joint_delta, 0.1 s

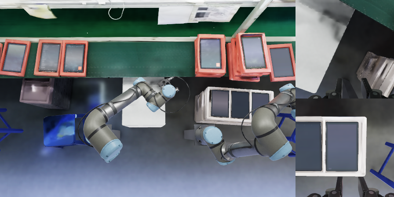R joints -149 -111 -97 -61 94 -56, 211 -982 114, 9 0 -100, -6 -100 0, 26. L joints -139 -103 -104 -53 91 -75, 293 -124 152, 15 -11 -98, 44 -88 16, 32. Camera 10 14 1652, 16 1 -99, 0 -100 -2

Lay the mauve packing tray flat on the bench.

R500500500500500500501 L567494509492494537499
